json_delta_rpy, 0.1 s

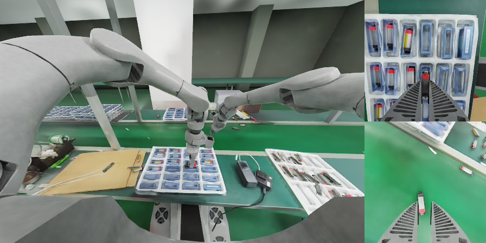R 472 -223 41, 48 1 -88, 40 -89 21, 30. L 153 -14 59, 0 6 -100, -100 2 0, 15. Base. Camera -236 24 577, 86 2 -50, 1 -100 -2

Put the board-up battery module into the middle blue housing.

{"right": {"position": {"x": -0.2, "y": -0.3, "z": -0.7}, "grip": 0.27}, "left": {"position": {"x": -0.1, "y": -0.5, "z": -0.3}, "rotation": {"roll": -0.2, "pitch": 0.0, "yaw": 0.0}, "grip": 0.00}}
